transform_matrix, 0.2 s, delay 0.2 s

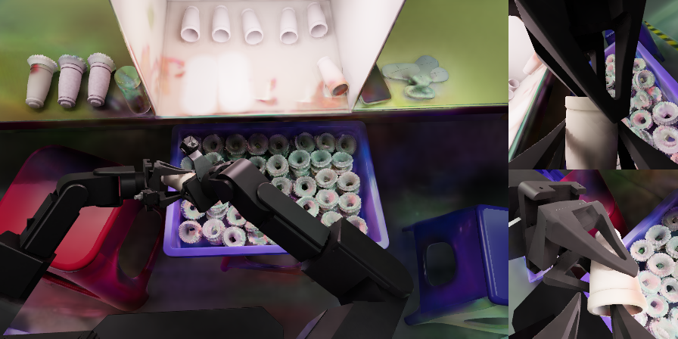R 399 -73 26, 20 61 -76, 68 -65 -34, 29. L 426 -62 8, 14 -95 -28, -79 6 -62, 46. Camera 107 -176 750, 42 -5 -91, -5 -100 3
right matrix: 0.706 0.678 0.204 0.399 0.448 -0.651 0.612 -0.073 0.548 -0.341 -0.764 0.026; gripper: 0.029
left matrix: -0.603 -0.786 0.141 0.426 -0.305 0.064 -0.950 -0.062 0.737 -0.615 -0.278 0.008; gripper: 0.046

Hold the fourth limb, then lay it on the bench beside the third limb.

right matrix: 0.697 0.693 0.184 0.392 0.476 -0.639 0.603 -0.099 0.536 -0.333 -0.776 0.047; gripper: 0.030
left matrix: -0.587 -0.794 0.157 0.426 -0.298 0.032 -0.954 -0.056 0.753 -0.607 -0.255 0.000; gripper: 0.001
